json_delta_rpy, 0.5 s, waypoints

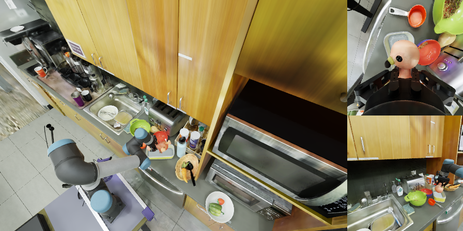R 508 -6 145, 30 -12 -95, 84 51 20, 30. Camera 80 -481 1316, 51 36 -78, 58 -81 0

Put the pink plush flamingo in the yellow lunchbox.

{"arm": {"position": {"x": 0.8, "y": 0.5, "z": -70.7}, "rotation": {"roll": 0.3, "pitch": 0.5, "yaw": -0.5}, "grip": 0.00}}
